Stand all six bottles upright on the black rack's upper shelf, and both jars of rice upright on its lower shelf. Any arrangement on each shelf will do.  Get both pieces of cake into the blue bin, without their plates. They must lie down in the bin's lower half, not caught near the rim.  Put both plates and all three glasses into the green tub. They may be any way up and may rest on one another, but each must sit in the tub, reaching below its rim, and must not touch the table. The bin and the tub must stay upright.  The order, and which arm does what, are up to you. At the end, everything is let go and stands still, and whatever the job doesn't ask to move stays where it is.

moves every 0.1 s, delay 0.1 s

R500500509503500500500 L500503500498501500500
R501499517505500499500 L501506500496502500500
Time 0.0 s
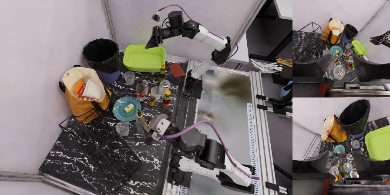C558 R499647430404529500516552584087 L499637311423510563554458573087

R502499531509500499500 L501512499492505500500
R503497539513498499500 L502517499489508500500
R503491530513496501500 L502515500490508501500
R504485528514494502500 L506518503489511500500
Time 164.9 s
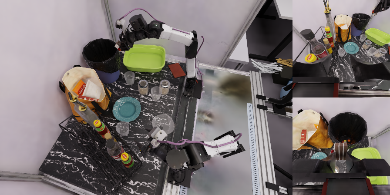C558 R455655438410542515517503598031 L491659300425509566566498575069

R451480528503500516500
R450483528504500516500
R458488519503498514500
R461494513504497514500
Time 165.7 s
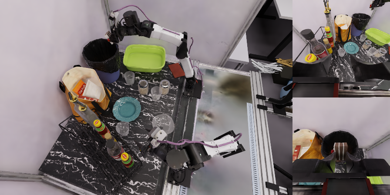C558 R437651452405523521521500598031 L491659300425509566566498575069

R467529500501496504500
R471523499501496504500
R475518498500496505500
R477517498500497504500
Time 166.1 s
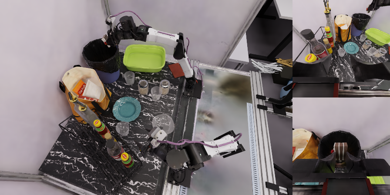C558 R432657453405522520521500598031 L491659300425509566566498575069

R479517498500497504500
R479518498500497503500
R480518498500497503500
R480518498500497503500
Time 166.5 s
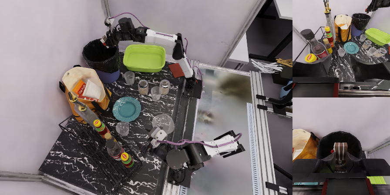C558 R430660453404522520521500598031 L491659300425509566566498575069

R481517498500497503500
R483515497500497503500
R485513497500497503500
R486512497499497503500
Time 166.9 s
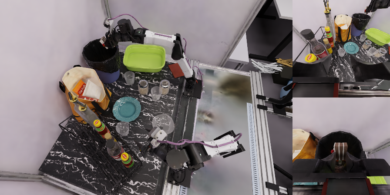C558 R429661453404521520521500598031 L491659300425509566566498575069

R486513496499497502500
R487513496499497502500
R487513496499497502500
R488512496499497502500
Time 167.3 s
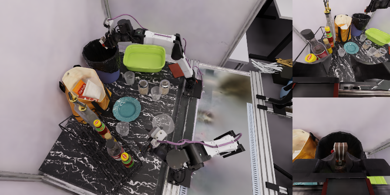C558 R427662453404520520520500598031 L491659300425509566566498575069

R491507497
R495500497
R499494498
R501493499
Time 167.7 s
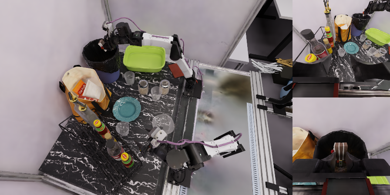C558 R425665453404520517518500598031 L491659300425509566566498575069

R502495499
R502496499
R502496500
R502496500
R502496500
R502496500
R502496500
R502496500
R502496500
R502496500
R502496500500500500535
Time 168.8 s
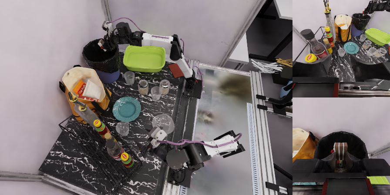C558 R425665453403519517518501598031 L491659300425509566566498575069

R502496500500500500535
R502495500501500500527
R501495500
R501494500
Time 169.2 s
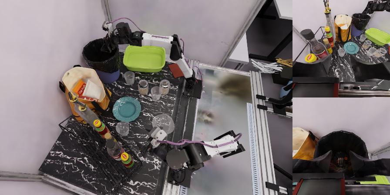C558 R425666453404521517518501598065 L491659300425509566566498575069

R501494500
R501497500
R505492499
R510486498
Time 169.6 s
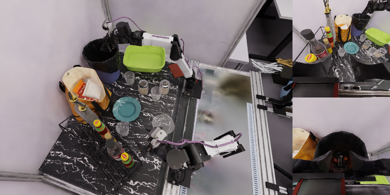C558 R425665453404520517518501598065 L491659300425509566566498575069

R516478497
R521471496
R521477492502500500500
R519486489504499498500
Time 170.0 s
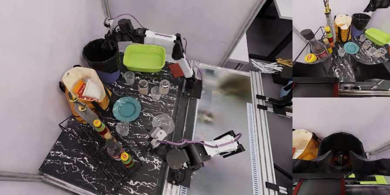C558 R430657452403518517518501598065 L491659300425509566566498575069

R520504480508498494500
R521524471511497488500
R513534473509497487500
R512536469511497487500
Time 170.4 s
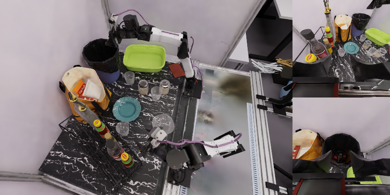C558 R438653445403520516515494599065 L491659300425509566566498575069

R514537472512497488500
R519541470514497487500
R520537465515496488500
R520533465516496489500
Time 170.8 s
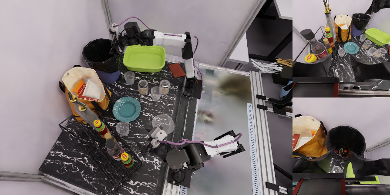C558 R443660436405528514509483598065 L491659300425509566566498575069

R520534467517496490500
R520538468517496489500
R519540469517496489500
R518538470517496490500
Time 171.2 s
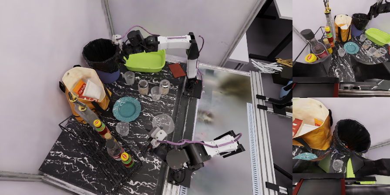C558 R450667424407535512501470595065 L491659300425509566566498575069

R519539470518495491500
R519539471518495491500
R519538471518495492500
R518536472518495493500
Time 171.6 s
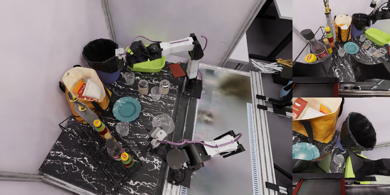C558 R457676414410542511491457590065 L491659300425509566566498575069

R519538472518495493500
R519539473518495493500
R519539474518496493500
R520539474518496494500
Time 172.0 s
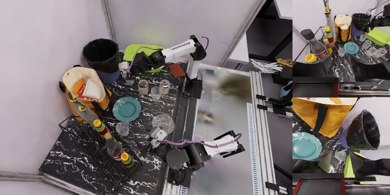C558 R463685404412547511481445581065 L491659300425509566566498575069

R521540475518496494500
R521540476518496494500
R521540477518496494500
R521540477518496494500
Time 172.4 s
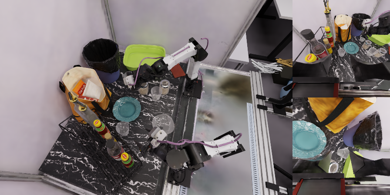C558 R470694395414550511472436571065 L491659300425509566566498575069

R522544477518496494500
R523548477519496493500
R523552478520496492500
R523555478520496491500
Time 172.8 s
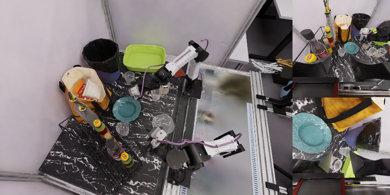C558 R476701385415551512465429561065 L491659300425509566566498575069

R524556479521496491500
R525554480521496491500
R526553480521496492500
R527553481521496492500
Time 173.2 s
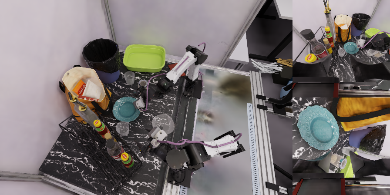C558 R482711376417554513457424548065 L491659300425509566566498575069

R529553482522496491500
R528551485522497492500
R526546490521497492500
R522539493519498494500
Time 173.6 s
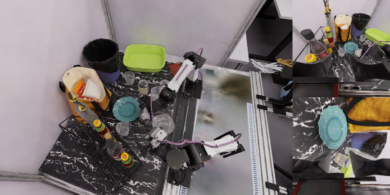C558 R489722367420557515450421534065 L491659300425509566566498575069

R518531496516499495500
R513523500513501497500
R511521500512501497500
R511520501511501498500
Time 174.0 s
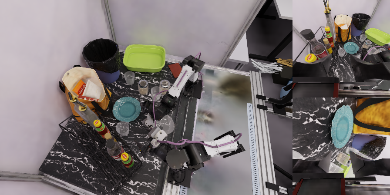C558 R492726364421559517446420526065 L491659300425509566566498575069

R511521501511501498500
R512522500511501497500
R511521501510501497500
R510520501510501498500
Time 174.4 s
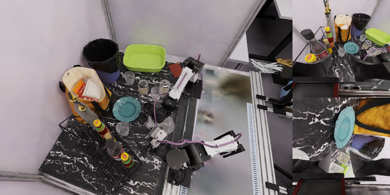C558 R494728362421559518445420522065 L491659300425509566566498575069

R511520502510501498500
R509519503509501498500
R508517505509502498500
R506515507508502499500
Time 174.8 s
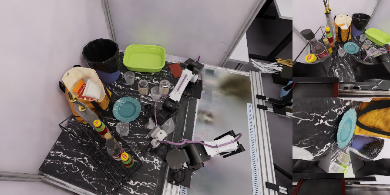C558 R495729361422559519444420520065 L491659300425509566566498575069

R506515507508502499500
R506515507508502499500
R506516507508502499500
R506514506507502499500
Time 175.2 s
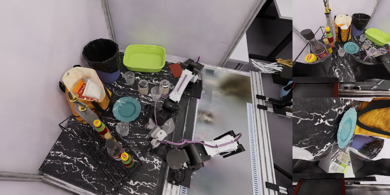C558 R495731362422559521444419518065 L491659300425509566566498575069

R504508504504501499500
R502501503
R500498501
hold
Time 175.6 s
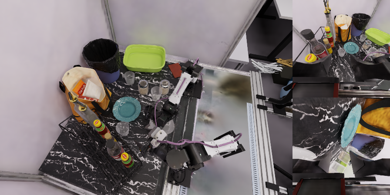C558 R496733363423559524443419516065 L491659300425509566566498575069

hold
R494502503500500500494
R487505505500500500494
R480508508500500500488
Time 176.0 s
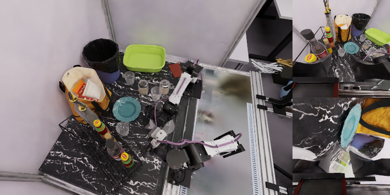C558 R496733363423559524443419516060 L491659300425509566566498575069

R475512509500499500488
R473515510500499500488
R475515507500498499488
R482513502499497499488
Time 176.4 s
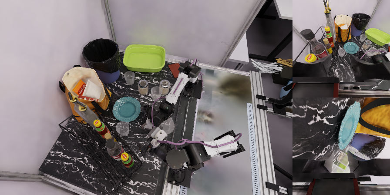C558 R490735366422557526445418517045 L491659300425509566566498575069

R485513500499497498488
R486512499498497498493
R485512500499497498500
R486510500498497498500
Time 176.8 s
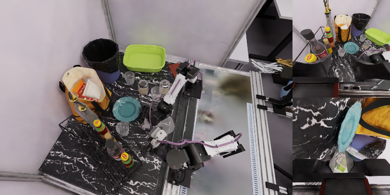C558 R488737367422557526445418516034 L491659300425509566566498575069

R486508499498497498500
R486508498498497499500
R485509498498497499500
R486508497498497499500
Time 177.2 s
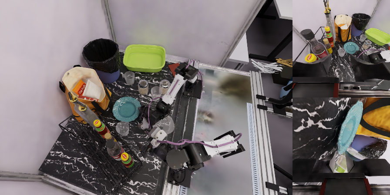C558 R486738368422557526445418515034 L491659300425509566566498575069

R488506497498497499500
R490503496497497499500
R491503495497498499500
R492503496497498499500
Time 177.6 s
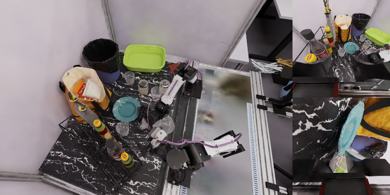C558 R485739368422557526445418515034 L491659300425509566566498575069

R492503496497498499500
R494504498498498499500
R496504499
R498502498
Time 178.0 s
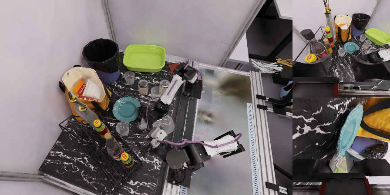C558 R483740367422558524444419516034 L491659300425509566566498575069

hold
hold
hold
hold
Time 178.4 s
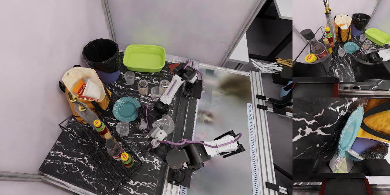C558 R483740367422559523443419516034 L491659300425509566566498575069

R501500500500500500467
R501499500500500500467
R501499500500500500479
R503502501500500499492
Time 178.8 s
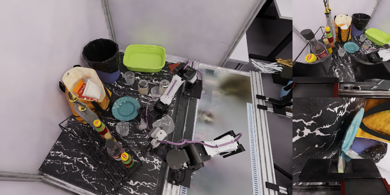C558 R482739367422558523444418515009 L491659300425509566566498575069

R503502501500500498492
R502502501500500499492
R502496501
R502490501
R502484501
R502478501
R502471500
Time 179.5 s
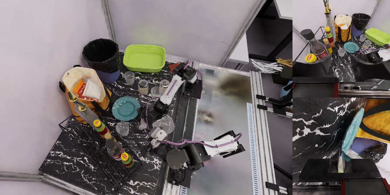C558 R482739367422558524443419514009 L491659300425509566566498575069

R501465500
R501463500
R501463500
R501462501501500500495
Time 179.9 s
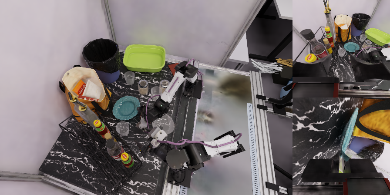C558 R483733367423559524442420514005 L491659300425509566566498575069

R500458501503501500500
R500447507508500498500
R500434514512499498496
R502423527513497498496
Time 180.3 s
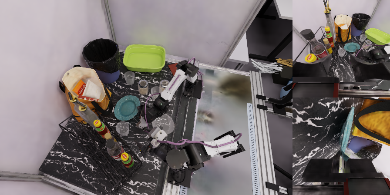C558 R484727367429565526434425507005 L491659300425509566566498575069

R501430525510497502496
R500423534509497504496
R496436526507499507496
R496450519506499507496
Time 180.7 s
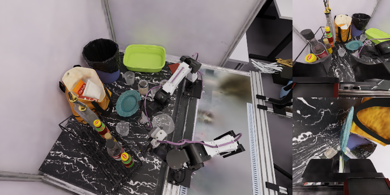C558 R486715373431567527430428501005 L491659300425509566566498575069

R495462511505500507496
R494468507504500508496
R493468506502501509496
R492467505501502510496
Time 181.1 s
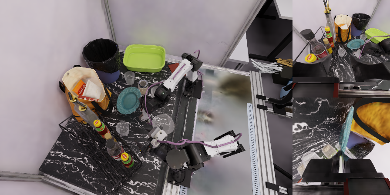C558 R486714375433568528428430497005 L491659300425509566566498575069

R492468505501502510496
R492469505500503510496
R494476505501503509496
R495485506502503507496
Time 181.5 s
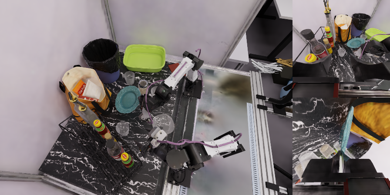C558 R485707375429565526432427498005 L491659300425509566566498575069

R497495505503503504496
R498502502502502502496
R499504500
R499505499
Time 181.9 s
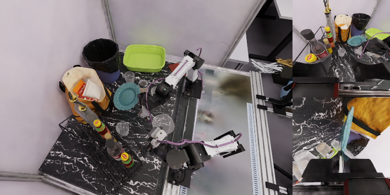C558 R484704377427561530435424498005 L491659300425509566566498575069

R500506498
R500507498
R500507499
R500507499
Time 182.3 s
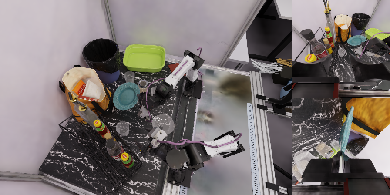C558 R484704376426561529436423498005 L491659300425509566566498575069

R501507499
R501507499
R501506499
R501504500
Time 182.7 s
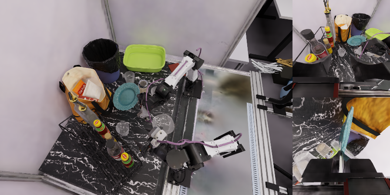C558 R484705376427561530435424498005 L491659300425509566566498575069

R501502500
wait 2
R503495508
R505489517
R508480532499500498496
